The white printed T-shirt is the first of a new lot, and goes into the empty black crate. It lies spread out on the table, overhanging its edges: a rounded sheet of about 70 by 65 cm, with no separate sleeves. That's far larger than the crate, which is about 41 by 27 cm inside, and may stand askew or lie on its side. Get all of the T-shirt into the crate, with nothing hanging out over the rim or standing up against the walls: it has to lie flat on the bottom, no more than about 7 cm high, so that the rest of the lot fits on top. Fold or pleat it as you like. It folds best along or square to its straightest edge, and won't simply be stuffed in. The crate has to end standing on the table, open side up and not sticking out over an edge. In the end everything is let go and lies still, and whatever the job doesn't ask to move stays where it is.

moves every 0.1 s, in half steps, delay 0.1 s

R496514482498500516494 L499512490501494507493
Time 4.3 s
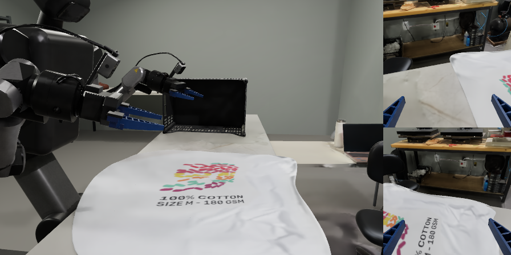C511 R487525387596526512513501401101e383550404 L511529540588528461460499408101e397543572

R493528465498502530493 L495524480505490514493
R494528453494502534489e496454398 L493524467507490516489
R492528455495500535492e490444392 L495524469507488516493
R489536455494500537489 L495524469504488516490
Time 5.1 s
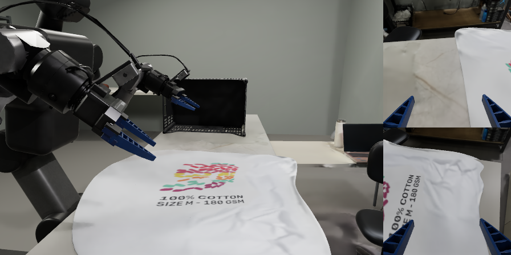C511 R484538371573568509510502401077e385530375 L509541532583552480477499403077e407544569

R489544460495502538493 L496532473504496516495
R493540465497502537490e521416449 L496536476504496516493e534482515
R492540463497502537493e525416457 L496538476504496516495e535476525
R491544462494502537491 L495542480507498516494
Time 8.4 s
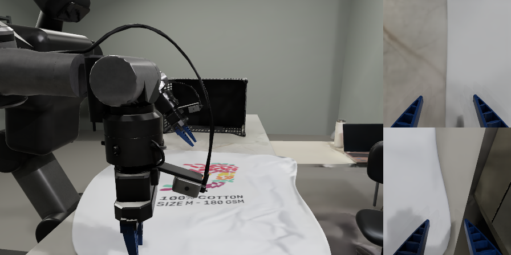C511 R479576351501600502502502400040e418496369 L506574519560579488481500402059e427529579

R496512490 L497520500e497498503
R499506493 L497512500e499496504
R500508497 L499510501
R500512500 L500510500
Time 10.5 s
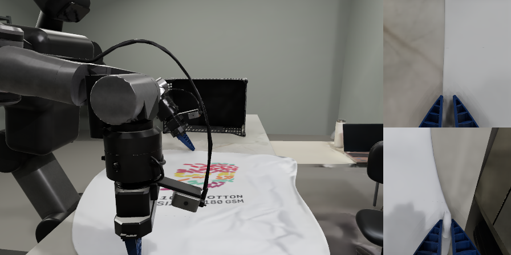C511 R478580350501600500502500400009e419495369 L506579519560579488481499402010e425530579

R500500500500500500492 L501500501501500499492
L501500501500500500492
L501500501500500500492
L501500501
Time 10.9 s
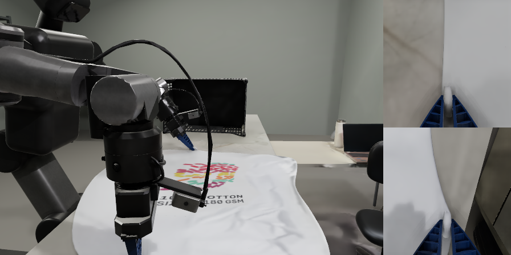C511 R478580350501600500502500400009e419495369 L506579519560579488481499402009e425530578

hold
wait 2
R487472504506504503492 L507500499500502500492
R474446508513508504492 L516500496501506499492
R482446504510508502492 L516498493500506500492
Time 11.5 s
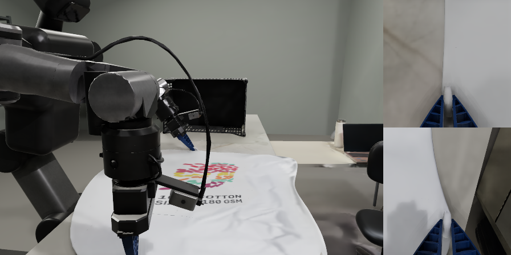C511 R475575351498600504499504400009e417493368 L507579519560579487479500402009e426530578

R482448507510508502492 L516498490500508500492
R476440515514510503492 L520498489500510500492
R480442511513510502492 L517496486499508501492
R479444515514510500492e476458487 L520496483499508501492
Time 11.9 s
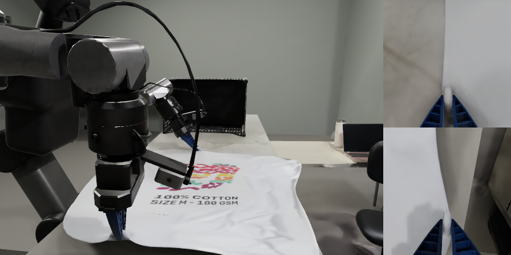C511 R470565353496599513493512401009e413487365 L511579518559579484474500404009e429528578

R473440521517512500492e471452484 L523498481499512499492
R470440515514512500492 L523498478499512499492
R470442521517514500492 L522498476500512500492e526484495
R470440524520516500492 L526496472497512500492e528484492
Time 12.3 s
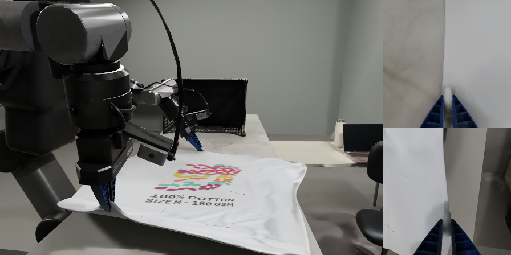C511 R465553358498597526483525405009e407479363 L515579514558579480466501406009e432527576

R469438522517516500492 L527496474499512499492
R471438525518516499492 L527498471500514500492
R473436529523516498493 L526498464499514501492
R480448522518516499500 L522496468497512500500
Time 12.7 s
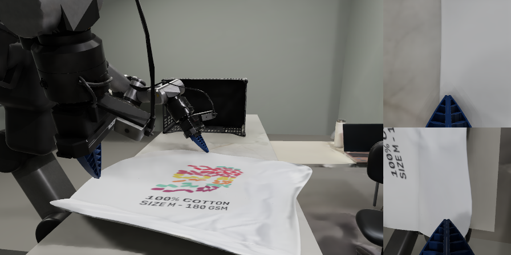C511 R459542363501592538474537411000e401471361 L520579511556579476459501409000e437525575

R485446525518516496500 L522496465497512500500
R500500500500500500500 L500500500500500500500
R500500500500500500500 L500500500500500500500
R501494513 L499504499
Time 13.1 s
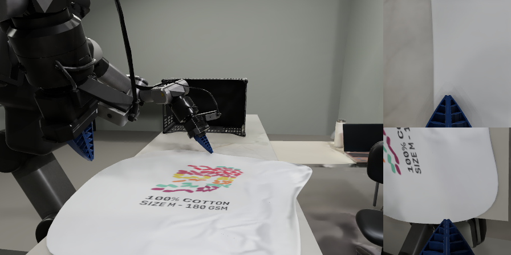C511 R457537365504590544468543415000e397466361 L523580509555579474455502411000e440524572

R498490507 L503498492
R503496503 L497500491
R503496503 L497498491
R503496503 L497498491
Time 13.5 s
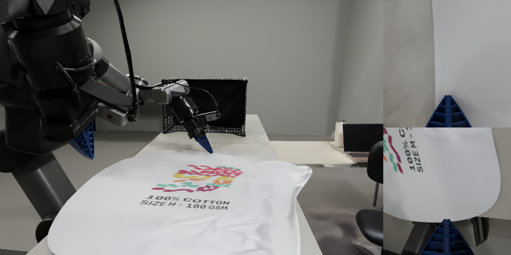C511 R457536366504589545468544416000e397466361 L523580509555579474455502411000e440524573

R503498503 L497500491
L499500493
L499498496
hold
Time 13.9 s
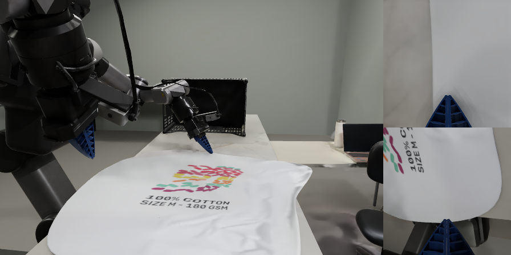C511 R457536366505589546468545417000e397466361 L523580508554579473454501411000e440524572

hold
hold
hold
hold
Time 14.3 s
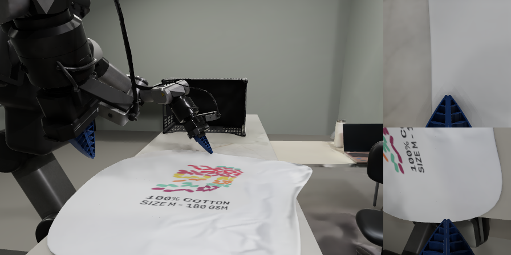C511 R457536366505589546468545417000e397466361 L523579508555579473454501411000e440524572

hold
hold
hold
hold
